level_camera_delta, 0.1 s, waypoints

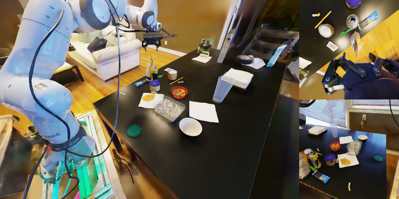R 0 328 995, -2 97 25, -100 0 -6, 88. Camera 575, -3 66 75, 100 4 0

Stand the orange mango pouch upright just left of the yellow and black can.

done
